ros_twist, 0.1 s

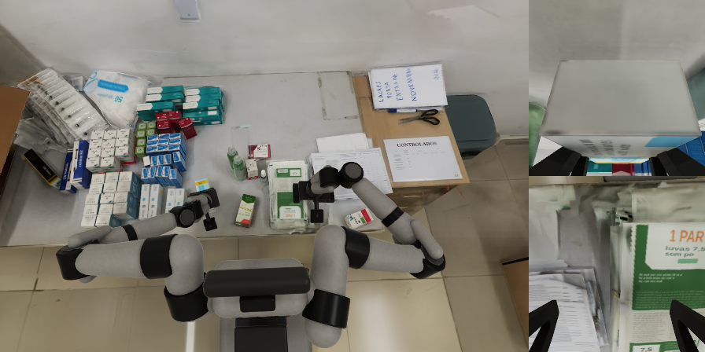R 314 -179 146, 1 1 -100, 1 100 1, 89. L 359 211 76, 52 14 -85, -26 97 0, 44. Camera -41 -17 1161, 40 0 -91, -2 -100 -1

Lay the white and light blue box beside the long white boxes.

right_twist: {linear: {x: 0.000, y: 0.000, z: 0.000}, angular: {x: 0.00, y: 0.00, z: 0.00}}
right_gripper: {position: 0.089}
left_twist: {linear: {x: -0.148, y: 0.002, z: -0.029}, angular: {x: -0.01, y: 0.01, z: 0.18}}
left_gripper: {position: 0.040}
